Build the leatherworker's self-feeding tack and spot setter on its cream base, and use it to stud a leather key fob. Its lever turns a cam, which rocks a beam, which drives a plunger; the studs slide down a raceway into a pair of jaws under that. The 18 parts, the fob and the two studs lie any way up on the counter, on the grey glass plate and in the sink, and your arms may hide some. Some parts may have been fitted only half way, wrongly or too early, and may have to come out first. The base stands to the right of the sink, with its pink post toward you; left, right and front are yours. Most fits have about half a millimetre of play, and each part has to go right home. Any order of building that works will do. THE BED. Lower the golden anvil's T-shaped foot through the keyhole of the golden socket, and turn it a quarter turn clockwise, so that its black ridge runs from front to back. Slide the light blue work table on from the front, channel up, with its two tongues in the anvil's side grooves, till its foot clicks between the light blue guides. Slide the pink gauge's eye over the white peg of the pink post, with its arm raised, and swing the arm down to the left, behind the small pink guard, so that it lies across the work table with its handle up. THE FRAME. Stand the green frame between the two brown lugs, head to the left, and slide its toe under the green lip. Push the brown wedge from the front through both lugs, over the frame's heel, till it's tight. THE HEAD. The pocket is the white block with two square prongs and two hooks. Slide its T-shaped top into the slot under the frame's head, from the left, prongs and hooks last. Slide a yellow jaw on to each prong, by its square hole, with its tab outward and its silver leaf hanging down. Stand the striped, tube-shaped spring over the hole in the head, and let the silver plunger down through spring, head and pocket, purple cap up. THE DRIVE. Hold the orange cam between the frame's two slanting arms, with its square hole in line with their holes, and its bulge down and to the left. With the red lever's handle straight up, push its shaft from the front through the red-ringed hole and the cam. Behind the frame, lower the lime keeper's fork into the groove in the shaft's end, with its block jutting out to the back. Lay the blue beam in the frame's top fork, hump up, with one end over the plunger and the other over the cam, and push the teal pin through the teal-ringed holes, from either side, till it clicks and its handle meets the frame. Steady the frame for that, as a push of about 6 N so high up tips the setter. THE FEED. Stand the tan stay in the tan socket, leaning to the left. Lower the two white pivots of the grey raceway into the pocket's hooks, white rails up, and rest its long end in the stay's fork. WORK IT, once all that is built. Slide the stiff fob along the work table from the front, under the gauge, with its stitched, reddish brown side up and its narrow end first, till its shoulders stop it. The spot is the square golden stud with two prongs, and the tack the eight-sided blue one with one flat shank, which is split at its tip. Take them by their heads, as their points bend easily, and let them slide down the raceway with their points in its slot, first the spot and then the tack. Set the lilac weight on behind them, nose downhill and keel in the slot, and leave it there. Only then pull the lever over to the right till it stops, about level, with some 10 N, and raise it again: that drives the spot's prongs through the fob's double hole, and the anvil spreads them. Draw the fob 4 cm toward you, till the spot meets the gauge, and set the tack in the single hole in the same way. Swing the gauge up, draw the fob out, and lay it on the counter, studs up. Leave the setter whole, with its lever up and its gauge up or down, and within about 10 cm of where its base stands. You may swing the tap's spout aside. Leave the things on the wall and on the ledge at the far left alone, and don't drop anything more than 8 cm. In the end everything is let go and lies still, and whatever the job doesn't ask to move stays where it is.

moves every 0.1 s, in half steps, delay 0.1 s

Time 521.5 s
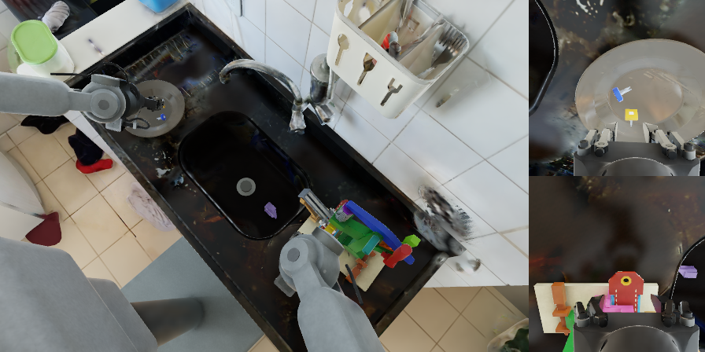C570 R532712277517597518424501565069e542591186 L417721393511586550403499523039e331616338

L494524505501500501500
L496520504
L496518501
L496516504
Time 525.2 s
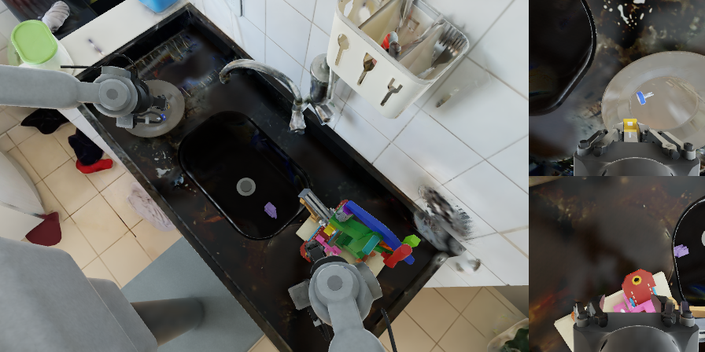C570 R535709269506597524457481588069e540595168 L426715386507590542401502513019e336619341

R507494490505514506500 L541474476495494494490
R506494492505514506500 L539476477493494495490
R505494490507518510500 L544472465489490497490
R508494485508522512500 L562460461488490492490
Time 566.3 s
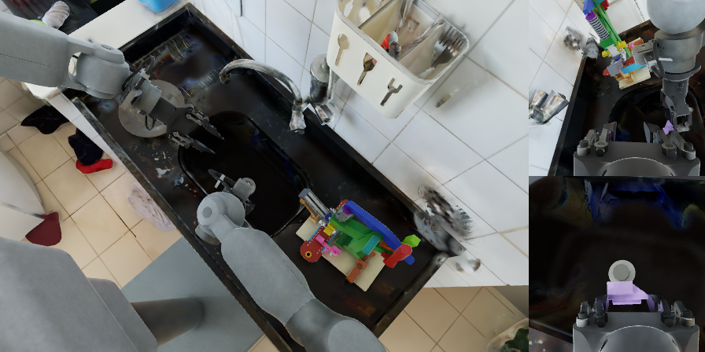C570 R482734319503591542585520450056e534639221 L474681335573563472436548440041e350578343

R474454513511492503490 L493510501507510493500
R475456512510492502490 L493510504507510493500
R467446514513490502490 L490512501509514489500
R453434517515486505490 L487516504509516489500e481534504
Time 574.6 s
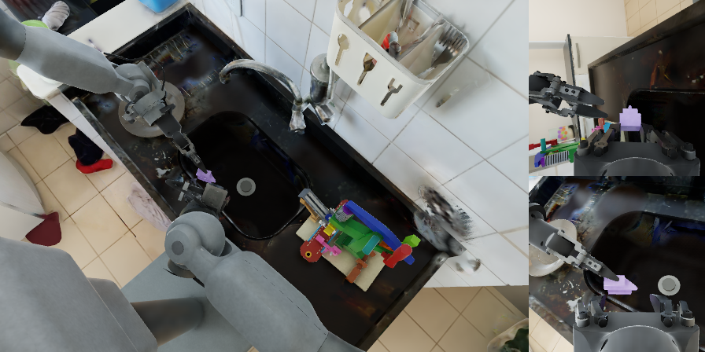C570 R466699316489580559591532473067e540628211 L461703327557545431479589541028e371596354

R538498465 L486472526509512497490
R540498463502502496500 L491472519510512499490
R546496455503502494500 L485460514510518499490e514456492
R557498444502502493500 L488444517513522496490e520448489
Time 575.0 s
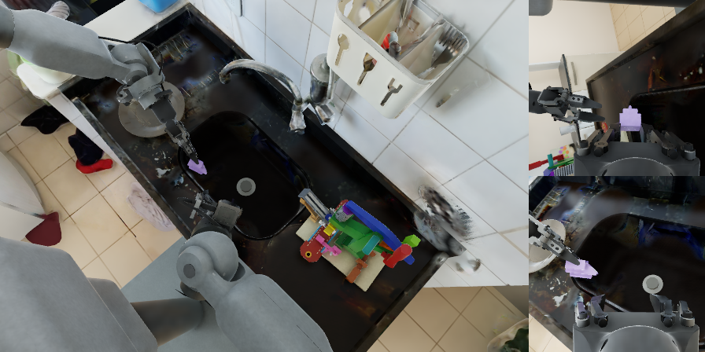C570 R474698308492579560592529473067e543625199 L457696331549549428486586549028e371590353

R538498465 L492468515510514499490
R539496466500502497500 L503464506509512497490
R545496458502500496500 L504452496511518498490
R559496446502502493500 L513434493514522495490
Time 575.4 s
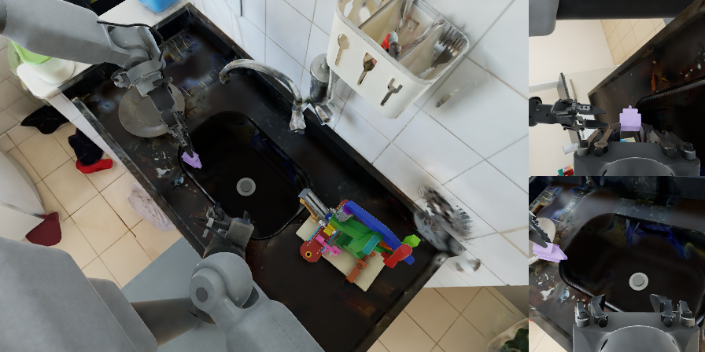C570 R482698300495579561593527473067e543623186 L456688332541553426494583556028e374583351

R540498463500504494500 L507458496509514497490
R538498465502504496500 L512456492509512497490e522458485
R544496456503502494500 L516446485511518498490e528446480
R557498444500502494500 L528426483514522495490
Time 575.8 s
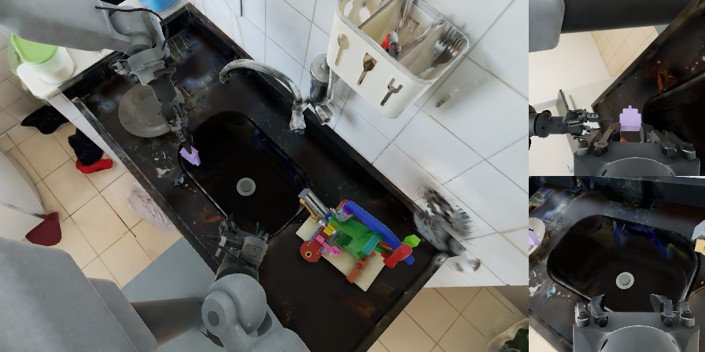C570 R491697292498578562593524473067e542620172 L458679331533558425503578562028e376575349

R540498463 L516454491510514496490
R542496463502504496500 L519460491509512495490
R546496455502502493500 L522458488512516495490
R559498443502504493500 L533444483516522494490e534450472
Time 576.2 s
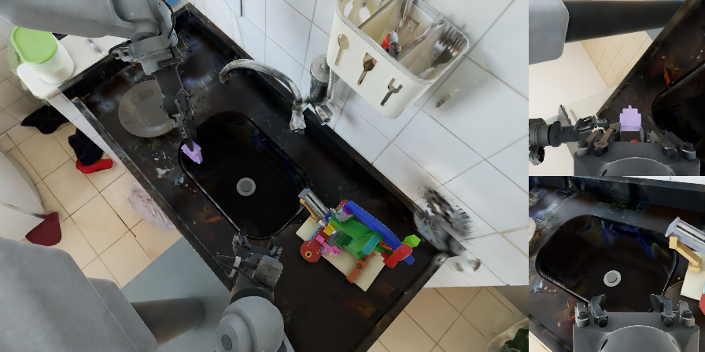C570 R499697284501578563594521473067e538617158 L462669328526562427512573567028e380567345

R540496463 L523464490512514495490e528462477
R541498462502504496500 L524482491512512495490
R544496456502500493500 L529490490513514493490
R559498443500502494500 L540484485516520491490
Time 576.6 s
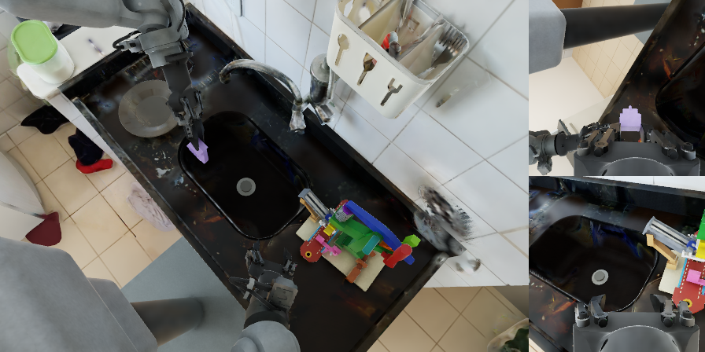C570 R507696276504577564595518473067e531615144 L467663325521568429523567571028e385560341

R540498463 L526488492512512495490
R545498463500506494500 L534492490512510495490
R547496456502502493500 L549498482514512492490
R557496444502504493500 L561494471517518489490
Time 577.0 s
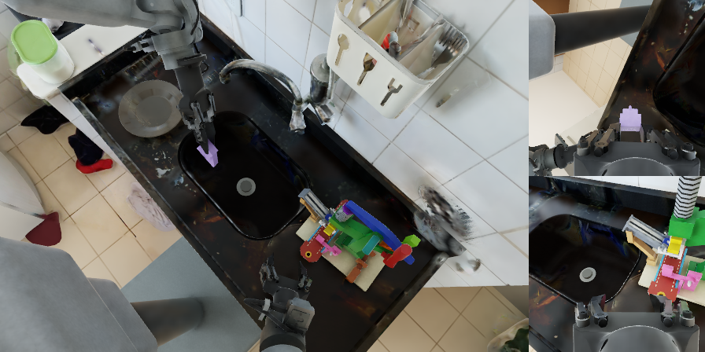C570 R515695268507576564595515473067e523613133 L473661323517573434532559574028e390558339

R543500461502504496500 L536496483510512493490
R541500462500504497500 L540500479509508495490
R546498455500502494500 L553508475510508493490
R560496444500504492500 L567504460512512489490
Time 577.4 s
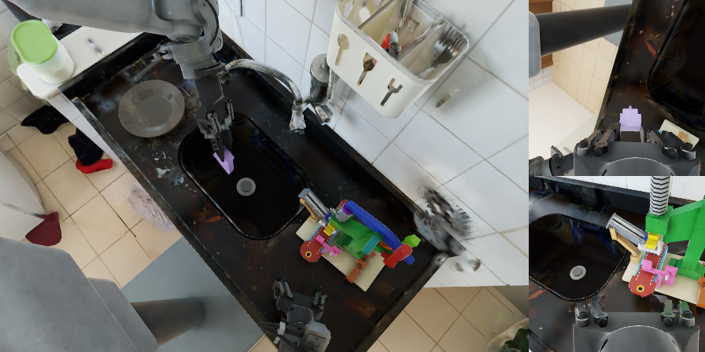C570 R523695261509575565595512472067e513611124 L482661318515578439541551575028e397556337

R543498461 L543502476507506493490
R543500461502504496500 L541510476506506495490
R546498455502502496500 L550522475510506493490
R559498443500504494500 L562526464512508492490
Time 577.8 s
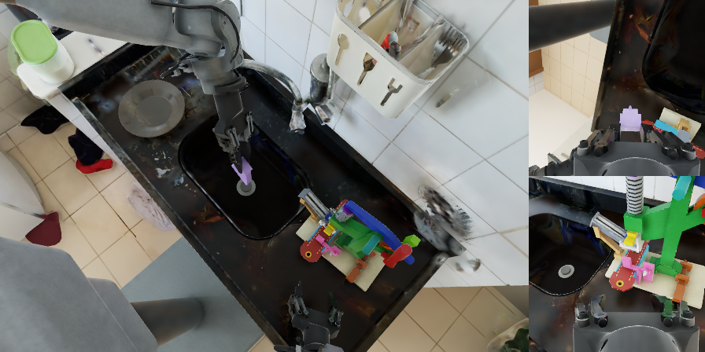C570 R531694253513574566596509472067e505609117 L492663312516580443548544576028e404556335

R543498461500504494500 L542514478506504495490
R541498462500504494500 L542520483507504493490e525520507
R544496456502500496500 L554530485510506490490e531526507
R560496444502502493500 L562534473509508489490
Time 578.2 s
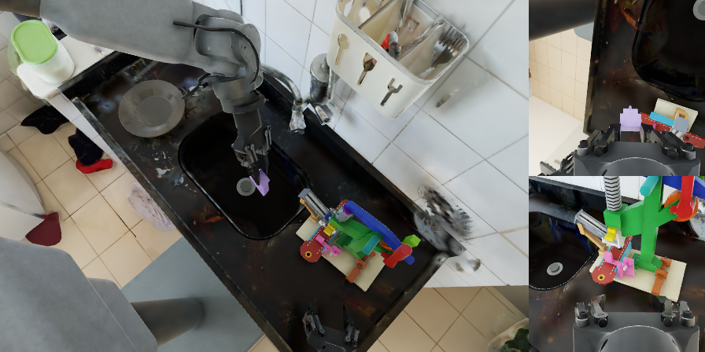C570 R539694245515573566596506471067e497607113 L502668307518583447553537576028e411558335

R544500459500504494500 L542522486507504493490
R540500460500504494500 L543524493509504492490
R544496456 L557532496513506488490
R557498444500502494500 L564540490513508485490e534540510
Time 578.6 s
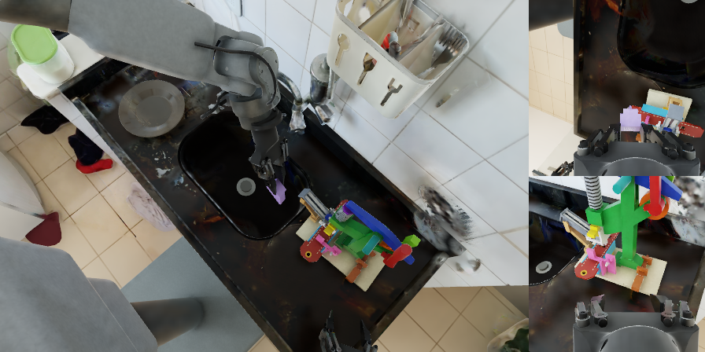C570 R548693237518572567596503471067e492606111 L511674304521585452558529576028e418562334

R541498462500502494500 L543524493509504489490e513534517
R516502482 L544522497509502489490
L558530501513502485490
L561536495513504485490e530540505
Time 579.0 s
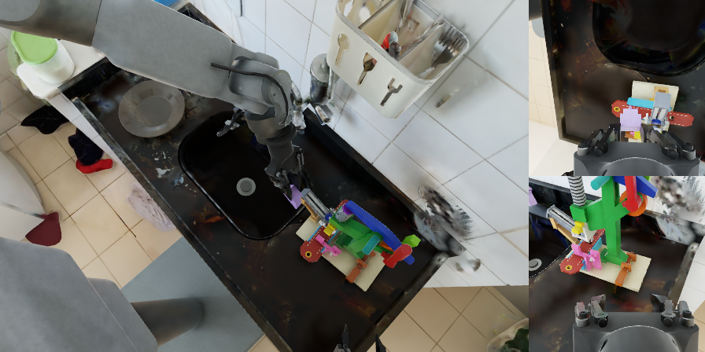C570 R554693231521571567595501470067e489604110 L521681303526587458563517576028e424568336

L541524497509502489490e515538513
Re503488503 L538518500505500490490
Re503486503 L537518504506500492490
L534520501506500492490
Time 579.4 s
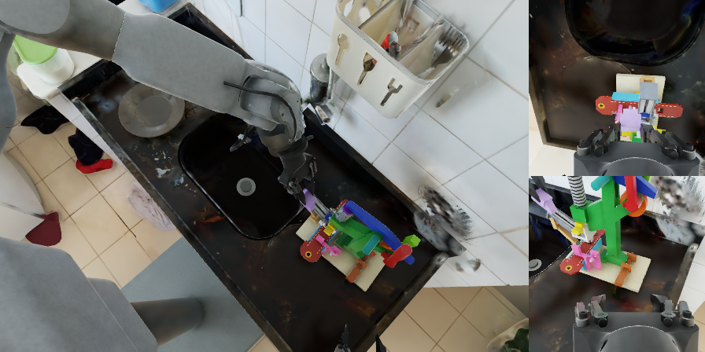C570 R554693231521571567595501470067e489604110 L529687302532587463565508576028e428574337

L528514501506500492490e504532513
L524510502505500493490e499534517
L521506502503500494490
L520504504
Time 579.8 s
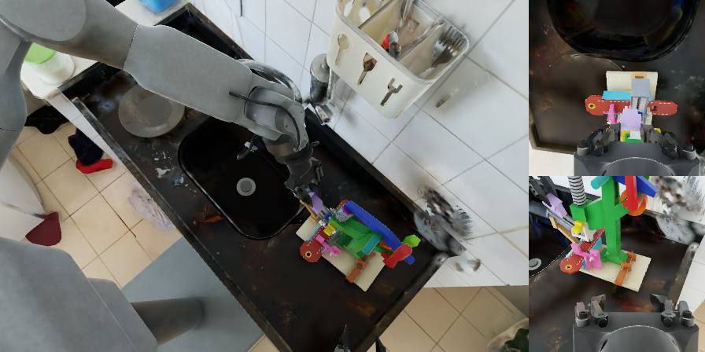C570 R554693231521571567595501470067e489603110 L533690302535587466566503575028e430579338

L517504503503500494490
L515504502e497524511
L513506502e497526514
L515504502502500496490
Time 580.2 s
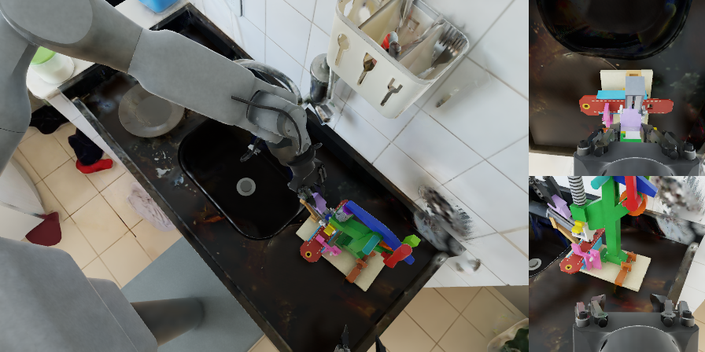C570 R554693231521571567595501470067e490603110 L535692302537587467566500575028e430582339

L513500505
L508496503
L507496502e497508506
L506496503e497508506
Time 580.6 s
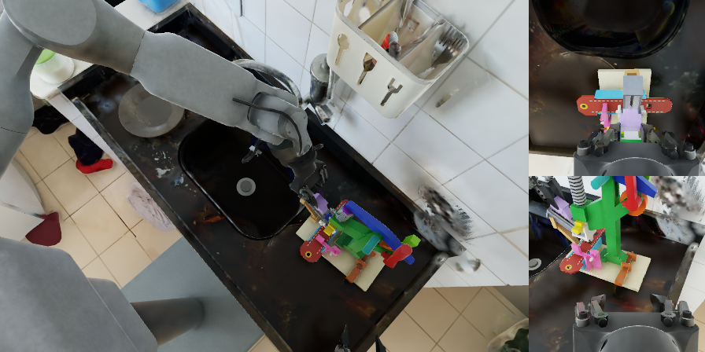C570 R554693231521571567595501470067e490603110 L536693302538587467567499575028e430584339

L504498504
L505498506
L504498504
L503498503
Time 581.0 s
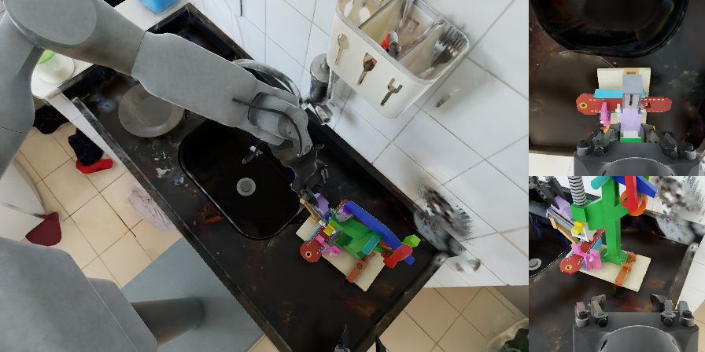C570 R554693231521571567595501470067e490603110 L537692302538587468567499575028e430584340

hold
hold
L500504503
L497508506501498501490
L494512505
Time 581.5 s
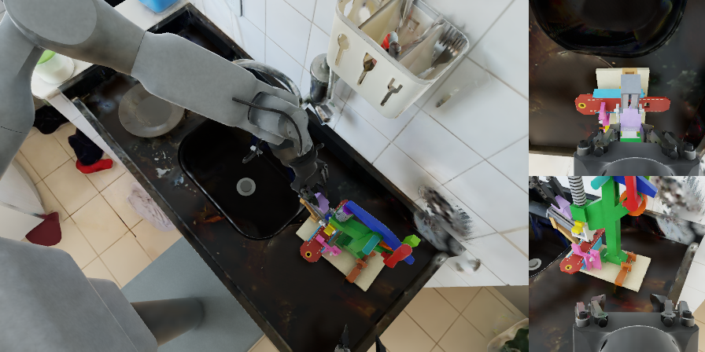C570 R554693231521571567595501470067e490603110 L537692302538587468566498575028e430585340

L494512505e493518510
L493514504e492522512
L494512500500498500490
L497508500
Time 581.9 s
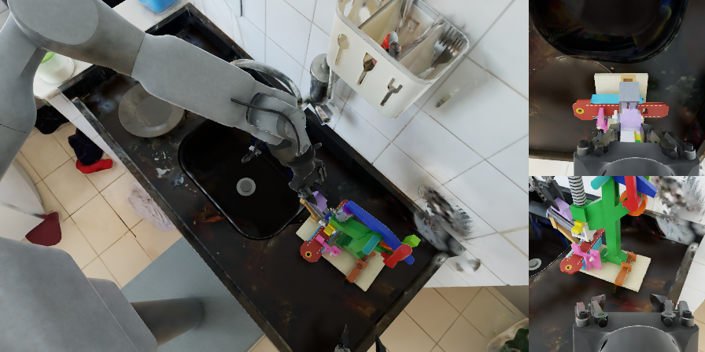C570 R554693231521571567595501470067e490603110 L536695304538587469565498576028e429587341

L494508497
L494508497
L496508498
L496508501e493520510
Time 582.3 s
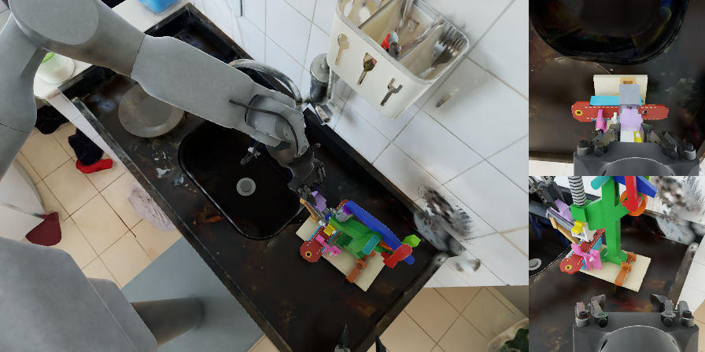C570 R554693231521571567595501470067e490603110 L536696304539587470565498576028e428588342

L494508503e491522511
L496506498
L496506498
L496506498
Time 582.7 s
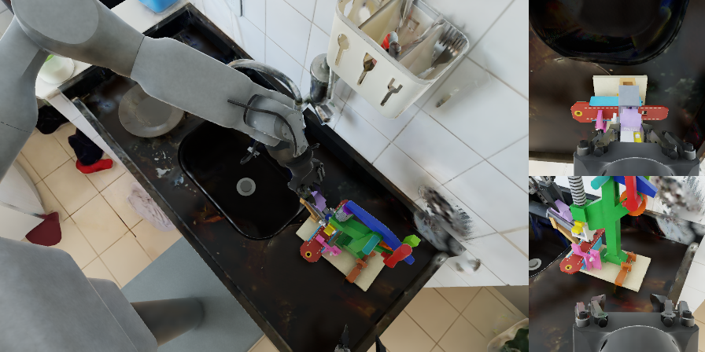C570 R554693231521571567595501470067e490603110 L536696304539587469565497576028e427590343

L494506500
L494506500
L496506498
L496506498
L496506498
L497504500
L497504500
L497504500
L497504500
L497504500
L497504500
L497504500
L497504500
L497504500
L497504500
L499498499
L499494496
L499494496
L500494497
L510488496
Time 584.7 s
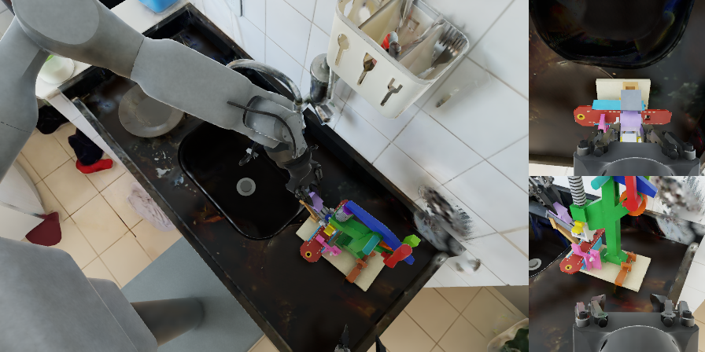C570 R554693231521571567595501470067e490603110 L534697304537588470565498576028e427590343

L510488496
L509488497
L507490499
L506494500
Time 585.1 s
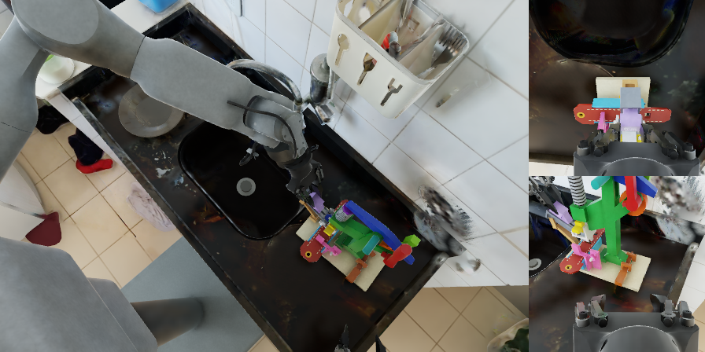C570 R554693231521571567595501470067e490603110 L535696304538587470565498576028e427590343

L503496500
hold
hold
hold
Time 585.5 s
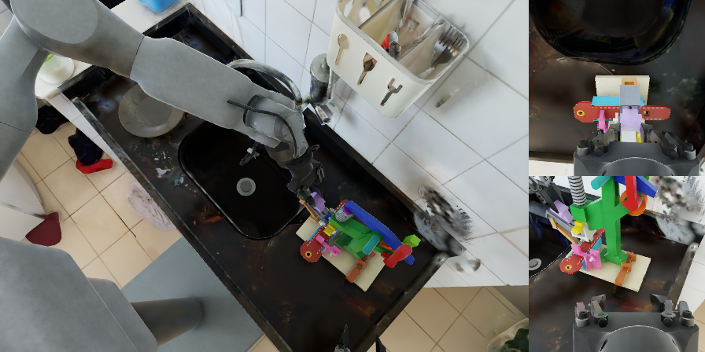C570 R554693231521571567595501470067e490603110 L535696303538587469565498576028e427590343

hold
L503498500499502501490
L504498499
L503502503
L497506503
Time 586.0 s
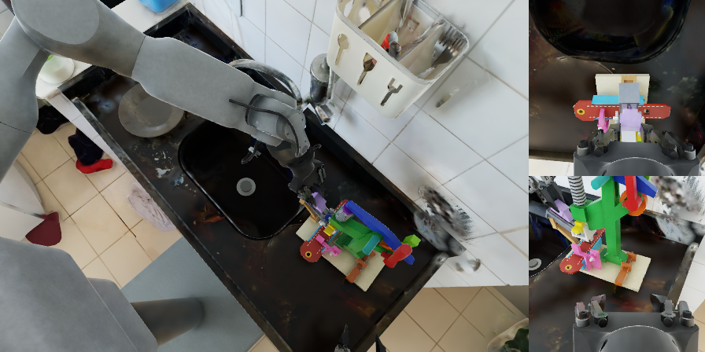C570 R554693231521571567595501470067e490603110 L536695303538587469566499575028e428590343

L497508503
L494510503
L494510505e493518510
L494510505e493518510
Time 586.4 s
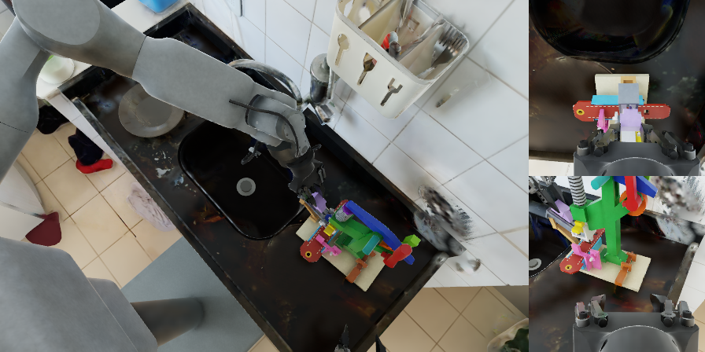C570 R554693231521571567595501470067e490603110 L536696304538587469566498575028e428590343

L496508498
L494506500
L496506501
L496506501
L496506501
L496506501
L496506501
L496506501
L496504501
L496504501
L496504501
L496504501
L496504501
L496504501
L497504500
L497504500
L497504500
L497504500
L497504500
L499498499
L502494496
L502494496
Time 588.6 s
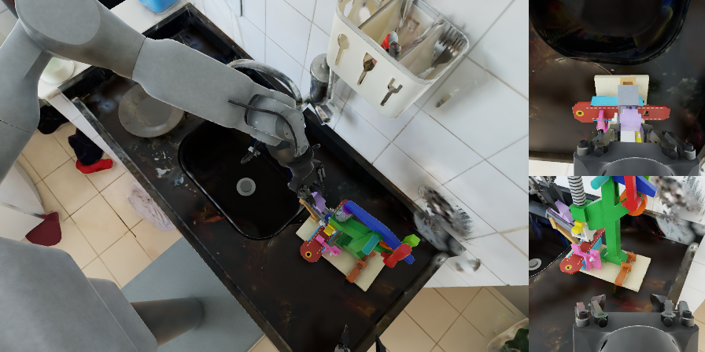C570 R554693231521571567595501470067e490603110 L536696304538587468566499575028e427592344

L502494496
L503494497
L503494497
L503496497
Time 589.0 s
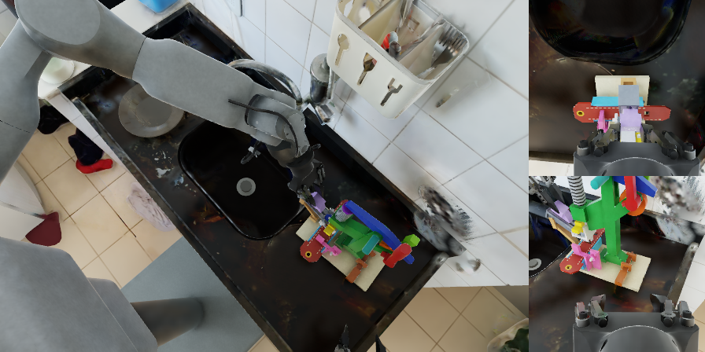C570 R554693231521571567595501470067e490603110 L535696304537587469566499575028e427592344

L506492497
L509490495
L507490496
L506492497
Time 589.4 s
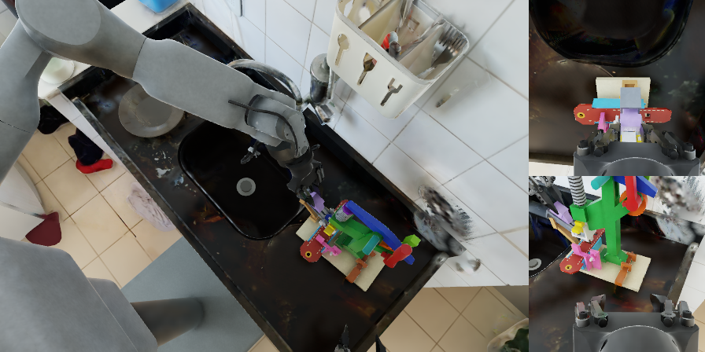C570 R554693231521571567595501470067e490603110 L535697304537588469566499575028e427592344

L504494499
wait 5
L501498499
L500500500
L499504501
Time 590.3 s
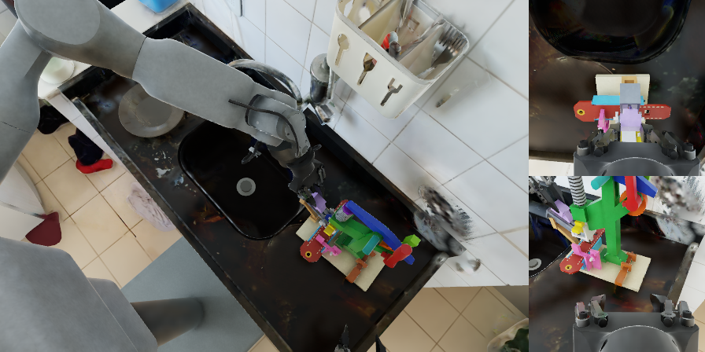C570 R554693231521571567595501470067e490603110 L536696303538587469566499575028e427592344

L497506503
L497508503
L496510504
L494512505
L494510505
L496508504
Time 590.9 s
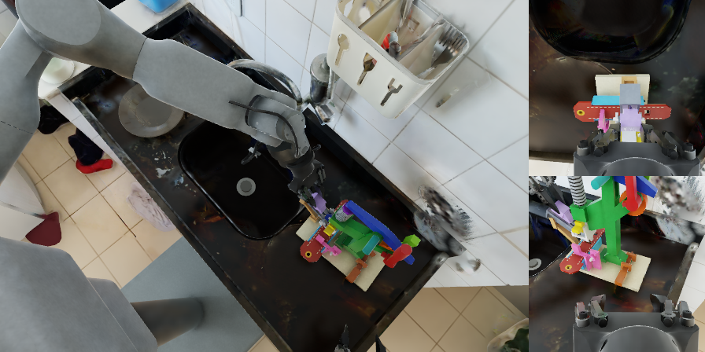C570 R554693231521571567595501470067e490603110 L536696303538587468566498575028e427592344

L497506503
L497506503
L497506503
L497504503
hold
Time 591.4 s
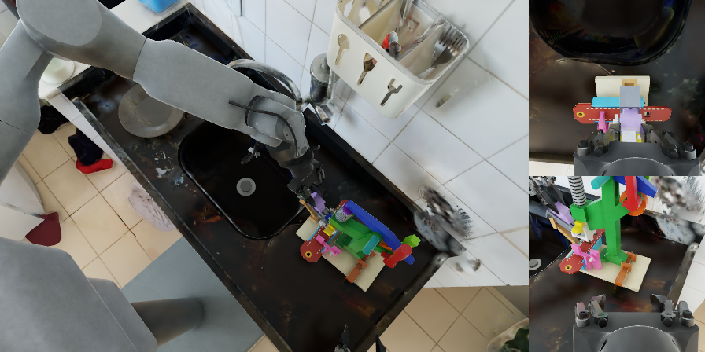C570 R554693231521571567595501470067e490603110 L536697304538587469566499575028e427592344

hold
hold
hold
L499502501
L497502503
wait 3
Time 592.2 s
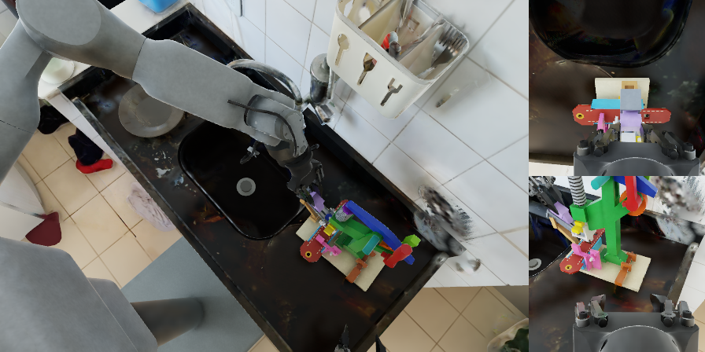C570 R554693231521571567595501470067e490603110 L535697304538587469566499575028e427593344

hold
L501500499500498500515
L501500499500498500515
L499500499500500500513
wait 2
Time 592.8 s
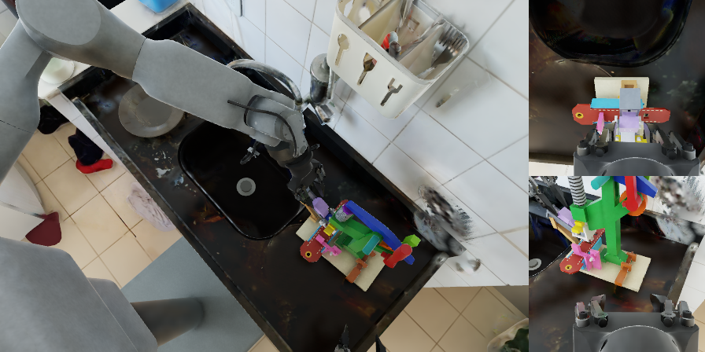C570 R554693231521571567595501470067e490603110 L535697304538587469565498576041e427593344

hold
hold
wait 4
R505474517509502495467 L496490504
R510448534517504489467 L493482507
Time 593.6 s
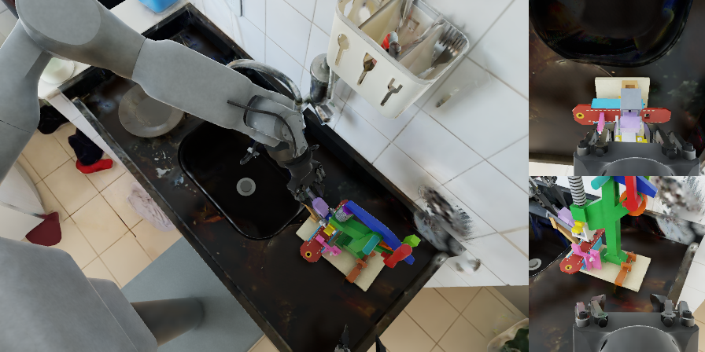C570 R554692231521570568595500470063e489603110 L535697304538587469566499575041e426592344

R509444536519504488476 L494478508
R510436540520504487493 L487464512
R512424549525504483500 L478446518
R509424548525504483500 L487460515
